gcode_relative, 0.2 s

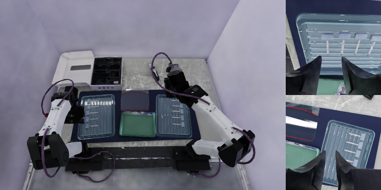R 286 -164 243, 73 13 -68, 18 -98 0, 20. L 177 323 108, -1 20 -98, 99 11 1, 39. Camera -177 2 965, 52 -3 -86, -2 -100 3

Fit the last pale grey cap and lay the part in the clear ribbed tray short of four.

T1 G91 G1 X0.0 Y0.0 Z0.0 A0.0 B0.0 C0.0 S20.4
T2 G91 G1 X-0.2 Y-0.2 Z-1.0 A0.0 B0.0 C0.0 S38.3
